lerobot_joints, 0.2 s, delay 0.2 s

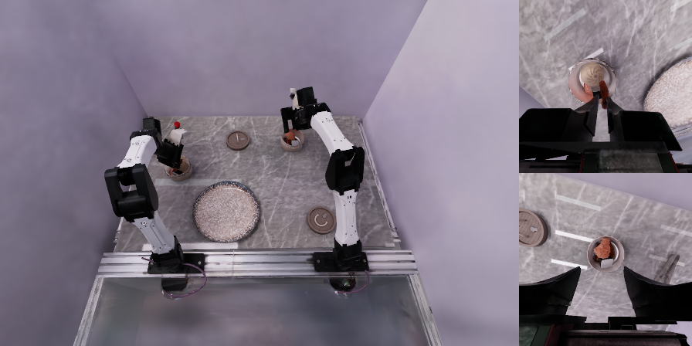R joints 14 131 125 -45 0 1, 551 -166 140, 60 15 -79, 24 -97 0, 88. L joints 11 104 81 -48 17 37, 383 346 98, 36 -24 -90, -49 -87 4, 17. Camera -177 20 954, 52 -2 -86, -1 -100 2
{"right_j1.pos": 14.0, "right_j2.pos": 131.4, "right_j3.pos": 124.6, "right_j4.pos": -45.3, "right_j5.pos": 0.1, "right_j6.pos": 0.5, "right_grip.pos": 100, "left_j1.pos": 11.2, "left_j2.pos": 104.3, "left_j3.pos": 80.7, "left_j4.pos": -48.3, "left_j5.pos": 17.4, "left_j6.pos": 36.7, "left_grip.pos": 19}

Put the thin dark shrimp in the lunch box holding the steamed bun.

{"right_j1.pos": 14.0, "right_j2.pos": 131.4, "right_j3.pos": 124.6, "right_j4.pos": -45.3, "right_j5.pos": 0.1, "right_j6.pos": 0.5, "right_grip.pos": 100, "left_j1.pos": 13.3, "left_j2.pos": 106.0, "left_j3.pos": 84.0, "left_j4.pos": -46.7, "left_j5.pos": 15.9, "left_j6.pos": 34.6, "left_grip.pos": 12}
